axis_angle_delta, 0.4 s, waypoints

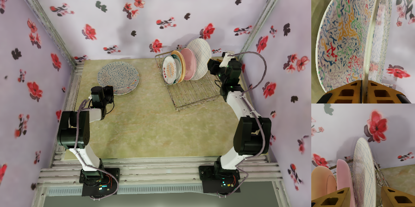R 522 -305 259, 96 14 -23, 8 -96 -26, 32. L 478 273 82, 88 -15 -45, 44 -8 89, 4. Camera -109 6 982, 47 0 -88, -2 -100 -2

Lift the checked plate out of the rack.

right position: 0.0 0.0 -3.0; rotation: -0.06 1.00 0.01 3.7; gripper: 3.2
left position: 0.0 0.0 0.0; gripper: 0.0
